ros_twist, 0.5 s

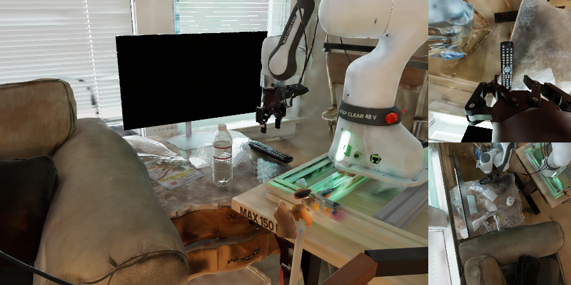R 454 -240 345, 0 -3 -100, 7 100 -3, 75. Camera -329 780 781, 68 -63 -36, -68 -73 0

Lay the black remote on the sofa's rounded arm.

twist: {linear: {x: -0.001, y: 0.001, z: 0.000}, angular: {x: -0.01, y: 0.00, z: 0.00}}
gripper: {position: 0.075}
